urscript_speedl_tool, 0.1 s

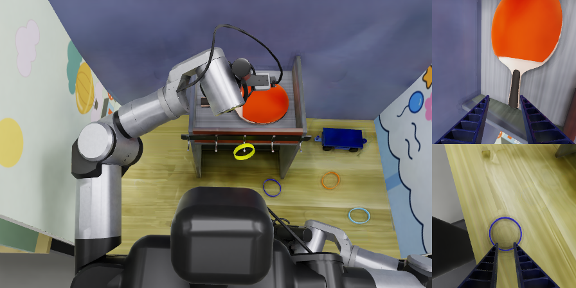R 83 1191 201, -60 76 23, 36 0 93, 24. L 21 814 524, 14 87 48, 7 47 -88, 46. Camera 1255, -1 91 41, 100 2 0

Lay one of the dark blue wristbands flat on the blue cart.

speedl(in_tool([-0.017, -0.005, 0.065, 0.00, 0.00, 0.00]), a=5) # right
rq_move(96) # right
speedl(in_tool([0.000, 0.000, 0.000, 0.00, 0.00, 0.00]), a=5) # left
rq_move(138) # left
